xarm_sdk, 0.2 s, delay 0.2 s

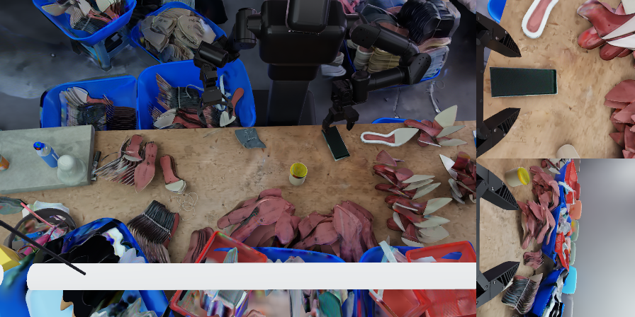R 369 -338 276, 93 25 -26, 27 -96 4, 94. L 291 195 70, 37 9 -93, 27 -96 2, 94. Camera 1235 -268 1668, -46 0 -89, 0 100 0
right.set_servo_cartesian([369.3, -337.7, 276.2, 172.0, -74.9, 23.2])
right.set_gripper_position(850)
left.set_servo_cartesian([291.4, 195.2, 70.1, 179.0, -22.2, 16.2])
left.set_gripper_position(850)

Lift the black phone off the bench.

left.set_servo_cartesian([286.2, 190.3, 62.5, 179.7, -20.7, 16.6])
